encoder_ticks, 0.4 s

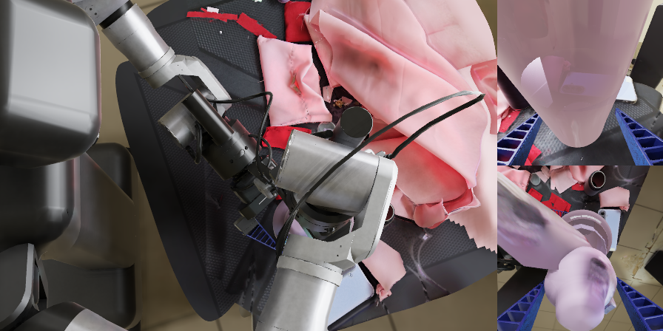R joints -92 -51 67 -98 -95 94 -51, 362 -117 311, 0 0 -100, 51 -86 0, 93. L joints -20 16 -53 -68 20 -10 91, 371 -102 67, 60 -75 -28, -78 -62 1, 95. Camera 271 -246 1368, 1 20 -98, 100 -7 0
1000,1463,2814,931,968,3112,1463,93,1821,2226,1446,1278,2272,1933,3083,95

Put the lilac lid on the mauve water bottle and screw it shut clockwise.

991,1484,2820,972,971,3111,1443,70,1820,2225,1447,1279,2272,1933,3083,60
